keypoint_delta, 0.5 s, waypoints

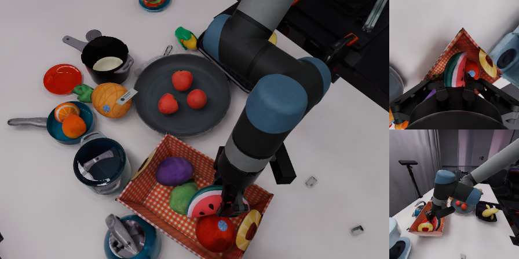R 49 660 176, -22 95 -22, 15 -19 -97, 48. Camera 753, 0 89 45, 100 0 0

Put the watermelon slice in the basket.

R501504501497504516501497482
